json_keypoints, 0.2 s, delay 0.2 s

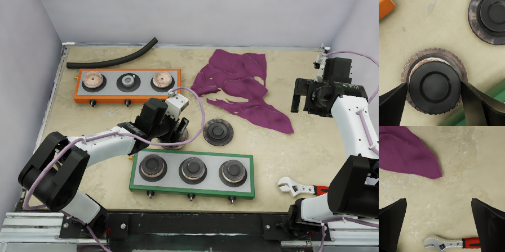R 337 -355 163, 54 -8 -84, -15 -99 0, 87. L 313 78 75, 61 -47 -64, -61 -79 0, 69. Camera -175 32 962, 49 -1 -87, 1 -100 1
{"right": {"points": [272.3, -345.0, 264.1, 344.8, -302.1, 163.4, 328.5, -407.5, 163.2]}, "left": {"points": [240.6, 133.9, 152.6, 286.2, 42.8, 75.2, 340.4, 113.0, 75.3]}}

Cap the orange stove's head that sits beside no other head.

{"right": {"points": [272.4, -345.0, 263.9, 345.0, -301.5, 163.2, 328.5, -408.1, 163.0]}, "left": {"points": [280.5, 106.6, 190.9, 331.3, 19.1, 115.8, 378.1, 79.8, 116.0]}}
